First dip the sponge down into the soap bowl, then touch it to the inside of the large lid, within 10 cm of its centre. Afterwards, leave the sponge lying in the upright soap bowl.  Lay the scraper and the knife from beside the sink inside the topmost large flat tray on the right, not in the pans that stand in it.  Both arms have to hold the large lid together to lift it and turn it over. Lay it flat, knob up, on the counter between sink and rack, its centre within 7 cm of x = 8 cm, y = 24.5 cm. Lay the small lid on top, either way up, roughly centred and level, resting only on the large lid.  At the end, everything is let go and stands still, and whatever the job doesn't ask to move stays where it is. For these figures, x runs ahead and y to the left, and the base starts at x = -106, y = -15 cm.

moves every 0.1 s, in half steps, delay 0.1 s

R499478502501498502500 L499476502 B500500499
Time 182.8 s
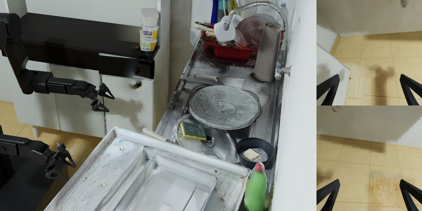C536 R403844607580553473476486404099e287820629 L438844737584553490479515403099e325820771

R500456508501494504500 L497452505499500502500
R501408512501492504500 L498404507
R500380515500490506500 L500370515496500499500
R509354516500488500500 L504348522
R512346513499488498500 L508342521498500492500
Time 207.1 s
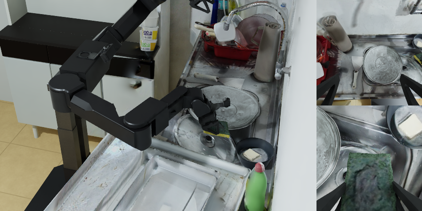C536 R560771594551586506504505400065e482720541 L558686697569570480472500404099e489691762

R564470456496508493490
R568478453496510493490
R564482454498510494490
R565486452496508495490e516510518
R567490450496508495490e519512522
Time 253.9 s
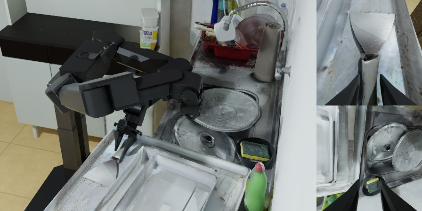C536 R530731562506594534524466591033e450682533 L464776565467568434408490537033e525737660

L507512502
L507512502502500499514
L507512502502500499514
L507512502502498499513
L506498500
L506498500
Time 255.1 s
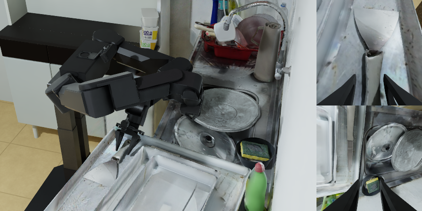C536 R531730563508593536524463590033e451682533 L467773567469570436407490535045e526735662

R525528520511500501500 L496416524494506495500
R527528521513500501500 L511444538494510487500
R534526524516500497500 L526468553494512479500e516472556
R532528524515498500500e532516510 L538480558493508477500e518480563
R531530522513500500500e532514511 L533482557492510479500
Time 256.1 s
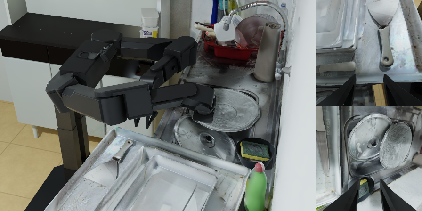C536 R543739572510584553523446581033e461690535 L484762586482572433411518543045e531723687

R531530527515500500500 L541490561492510473500e501486577
R520528513509502502500 L524490541496504485500e500496550
R521524515508500500500 L513492538496508487500
R527520521514500498500e524514512 L515492544494514481500
R531530527516500499500e534522515 L536490560493510477500
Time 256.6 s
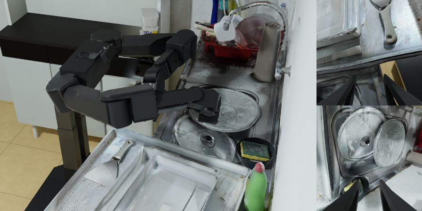C536 R550741578513576564520435573033e466694536 L493762598490572431420535549045e531721701

R519530507 L526486538496506485500
R519530509507502502500 L517490537496508485500
R526526519513500501500 L519492543494512479500
R532534524515500502500 L538492560495508474500
R521526515509502502500 L524490539497506484500e487500549
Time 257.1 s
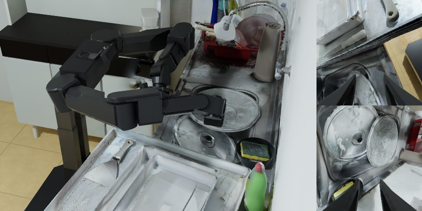C536 R555746581513571569520430568033e471697538 L504762610500570428431552550045e529720716

R521522515508502500500 L514490535496508487500e488504545
R525520520512500499500 L520488540493512481500
R532530524515500500500 L539490557493508477500
R520530513509500502500 L521488536496506485500
R521524515511500501500 L515488531494506487500
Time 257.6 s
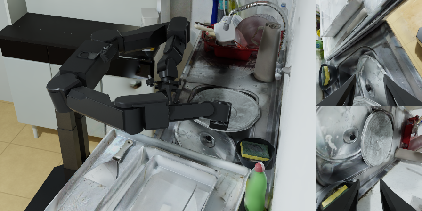C536 R560749585514566574519425563033e476703540 L513762620507568427441562552045e525720730

R526520519514500498500 L519488538492514479500
R532532524515502500500 L539488555493508477500
R518530513509502504500 L521490536497504488500
R513526517507500502500 L515492531497506488500e480516537
R516524520508500500500 L525492536494512481500e474522545
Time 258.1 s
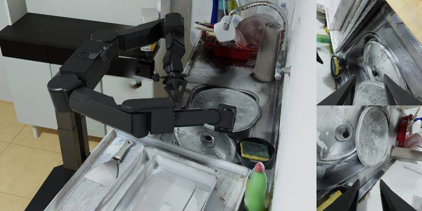C536 R565753589515559579518420557033e481708543 L521761631513564425454571553045e518721743

R516534527511500501500 L541492555493508481500
R509544524509502502500 L540500559495506489487
R501544527 L538508558497504497487
R494540529 L540514559499504498493
R491530526 L527504536
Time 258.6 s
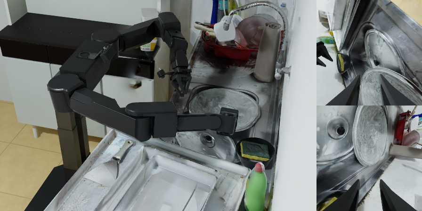C536 R569759592519555581518417552033e483713544 L530764645512561422469577555031e509725756

R487534529503496503500 L525506536499500502500
R488538531 L523512543499506504500
R483544536503496503500 L539520564501502504500
R485536527503496503500 L531510543
R484534525 L528512538501500504500
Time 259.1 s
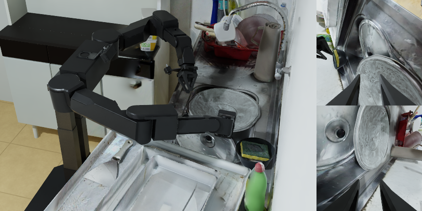C536 R567764597518555582517416552033e484716544 L536767656509561421469577556031e503726763

R487538527 L525516543501506504500
R482546532501496504500 L539526564501502504500
R484540523502496506500 L528518546e484512515
R484536523 L527518542502498506500
R486540529 L527514542501506502500
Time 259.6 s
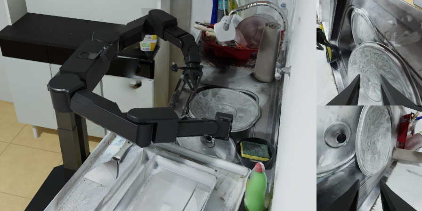C536 R566769601518554582517416551033e484719544 L541773668504563422469575559031e498727767

R481548535 L542514559501502502500
R482540530 L529512544
R484538530 L529518542501500504500
R486538531 L528518546501508504500
R481548535 L539526564504502505500
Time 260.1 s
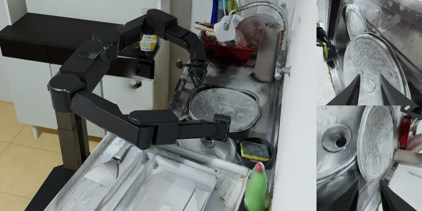C536 R565775605518553583517416551033e485722544 L547776679499563423472574561031e496727769

R481540528 L530518546
R482536526 L527516542501498504500
R486532523 L524516539501506502500
R484536523 L530520546501500504500
R483536521 L525516536501500504500
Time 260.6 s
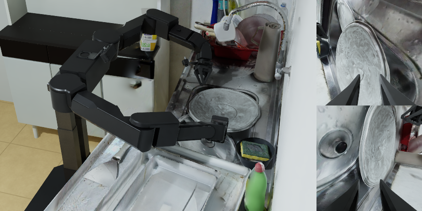C536 R563780610518553583517415550033e486725545 L554781692495564424472572563031e495728769

R485532519 L521512529
R487524514 L513506515
R487522514 L509506510
R489522513 L507504509501504502500
R487524514 L510506512
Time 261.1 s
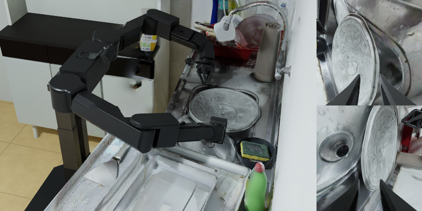C536 R563782611518553583517415550033e486726545 L557783697494565424472572564031e495728769

R487524514 L511506509
R487524514 L508504506
R489522513 L508506506
R487522514 L507506504501502502500
R489522512 L506504500
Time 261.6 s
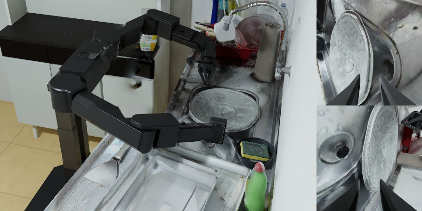C536 R563783611518553583517415550033e487726545 L559784700493565425472571564031e495728769

R489520512 L505500494
R488520510 L502498491
R490520509 L501498489
R492514509 L501498489
R495506506 L501498489
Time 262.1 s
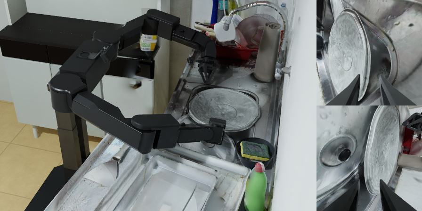C536 R561785613516553583518416551033e487727546 L559785702493566425471571564031e496728769

L502498491
L500498494
hold
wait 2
R502506506 L500502492
R501512512 L497506484
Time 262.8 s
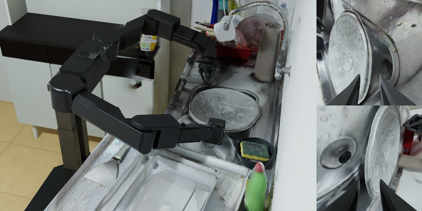C536 R561785613516553583517416551033e487728546 L559785701492565425471571565031e496728768

R503526530499500498500 L493518469
R504536543 L487526456
R504540551 L480536445
R510540549 L477538442497504503500
R512530536 L480532454
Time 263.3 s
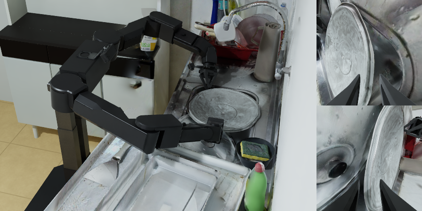C536 R561791623516553583516416551033e490731550 L561790694496567426472571565031e499730766

R512522519 L480524468497504503500
R511510503 L486510481
R509506495 L484506488
R507504494 L484506488
R507504494 L484506488
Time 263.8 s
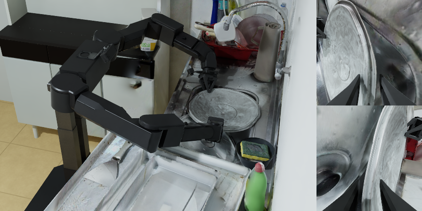C536 R562794627515553583516416551033e493734554 L560793690496566425472571565031e501732765

R507504494 L484506488
R507504494 L484506488
R503504497500502500467 L487506491499504504469
R502502499500502500467 L492504494501502502469
R499504498499502502480 L497504497501502502477
R499504498499502502481 L495502497501502502477
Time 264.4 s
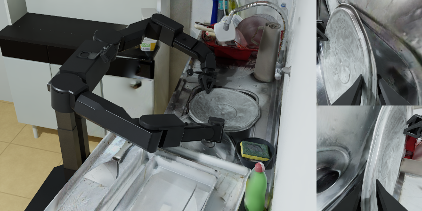C536 R563794627517553583515415550020e493734554 L559793689494565424472572564024e501732765

R499504498499500502481 L497504497501502502477
R500488500508500500490 L497488497491504498490
R501474502515500496490 L496472495480506497490
R501446502523500493490 L496446495474506495490
R499426504525500493482 L502424499473506491478
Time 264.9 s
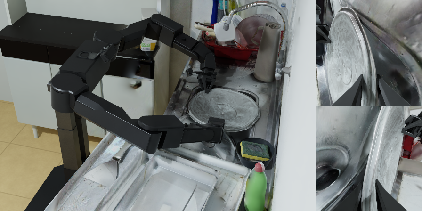C536 R563791626517547587515412545017e491734552 L557791688492558419474577558021e500733765

R499398498525498487484 L505400496471506485480
R497382497524496483486 L506386492469506480481
R495368489520496476487 L505376482468506474482
R494358485518496470488e466472456 L505370476466508468484
R491354482516494468489e465472458 L504374472470508467485
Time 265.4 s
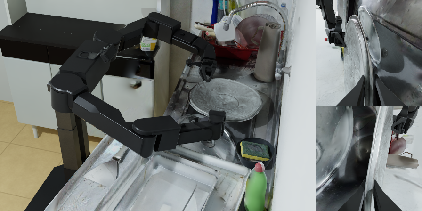C536 R564770622523530593504405529011e486731545 L558770684493537408488592538015e497732768

R490358478514494469490 L501376468472508467486
R489366476504496470490 L503384466479506469487e497502503
R490368474498496471491 L503394466485504471490e502502499
R490390478497496474491 L503414468488502474490
R489414484498496480491 L501436473494502479490
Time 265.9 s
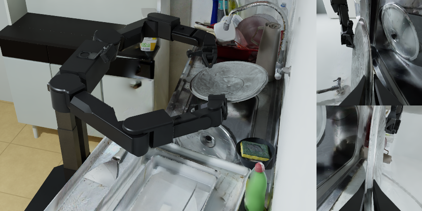C536 R563745614528523593486405527010e480724538 L559749676496524403507597523012e497731768

R488442495498496486491 L501454487496502487490
R490454503499496490491 L500466494497502488490
R490466507502496491491 L499476498498502492490
R490470507502496493491 L499478498500500492490
R490472507500496494491 L499478498498500492490
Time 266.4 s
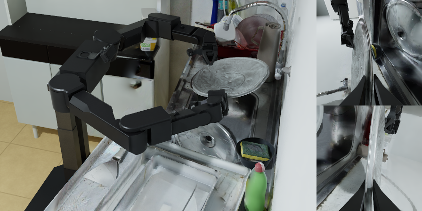C536 R563741613528523593483406528009e478721537 L559746675496523403510597522012e497731768

R490470507502496493491 L499476498498502492490
R492474509500496494491 L500480500498502494490
R492484509 L500488500
R494494508
R496498507
